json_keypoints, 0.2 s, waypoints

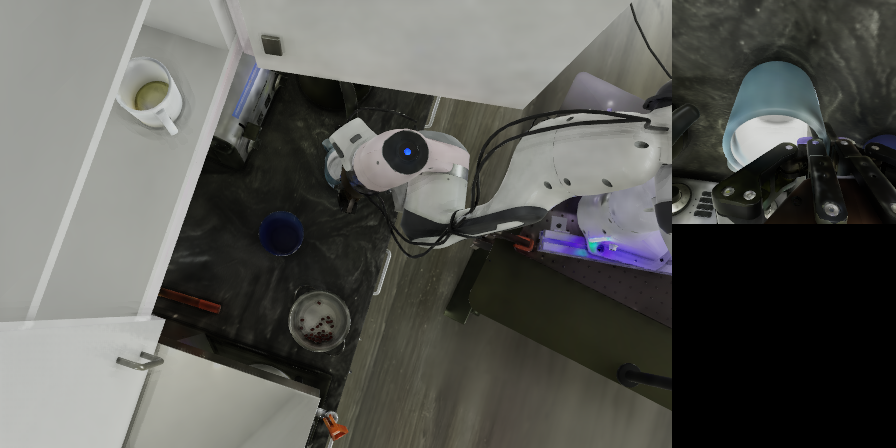R 540 221 79, 27 8 -96, -30 95 0, 7. Camera 452 444 1462, 4 -11 -99, -90 -44 1
{"arm": {"points": [507.2, 210.8, 194.1, 543.6, 207.6, 79.0, 535.4, 233.6, 78.9]}}

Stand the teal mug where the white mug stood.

{"arm": {"points": [516.4, 210.0, 181.2, 552.8, 211.8, 66.4, 546.6, 231.3, 66.5]}}
